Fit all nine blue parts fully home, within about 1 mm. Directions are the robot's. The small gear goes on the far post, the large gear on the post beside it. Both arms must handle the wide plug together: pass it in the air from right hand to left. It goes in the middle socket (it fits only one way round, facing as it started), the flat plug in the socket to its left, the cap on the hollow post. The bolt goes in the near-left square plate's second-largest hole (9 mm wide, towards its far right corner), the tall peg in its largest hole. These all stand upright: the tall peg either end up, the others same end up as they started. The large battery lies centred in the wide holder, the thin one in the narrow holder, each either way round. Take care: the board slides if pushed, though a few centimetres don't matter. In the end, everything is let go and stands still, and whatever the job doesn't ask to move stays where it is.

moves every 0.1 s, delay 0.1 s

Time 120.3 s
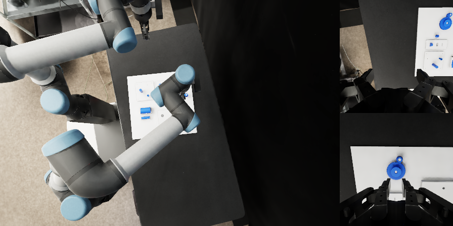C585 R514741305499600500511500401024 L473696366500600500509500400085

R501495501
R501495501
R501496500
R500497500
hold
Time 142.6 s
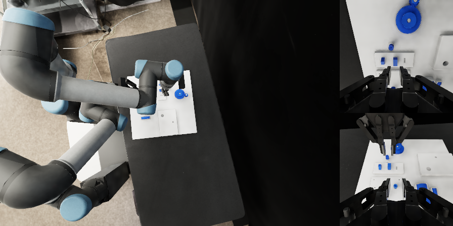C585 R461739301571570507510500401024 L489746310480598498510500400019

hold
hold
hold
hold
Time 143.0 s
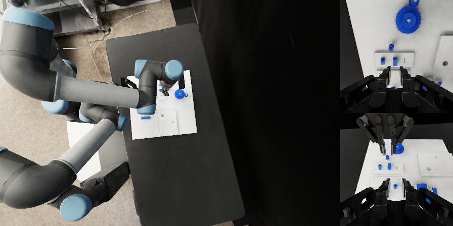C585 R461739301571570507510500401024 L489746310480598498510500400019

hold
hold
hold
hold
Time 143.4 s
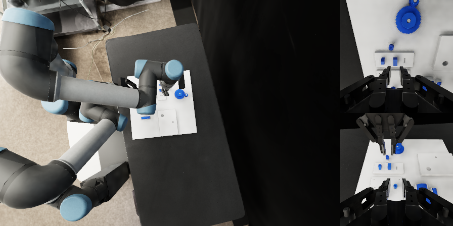C585 R461739301571570507510500401024 L489746310480598498510500400019

hold
hold
hold
hold
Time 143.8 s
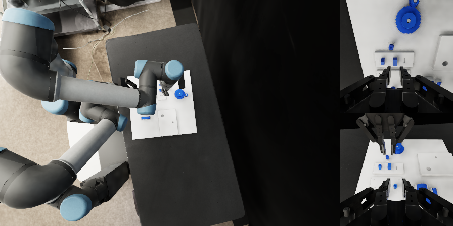C585 R461739301571570507510500401024 L489746310480598498510500400019

done
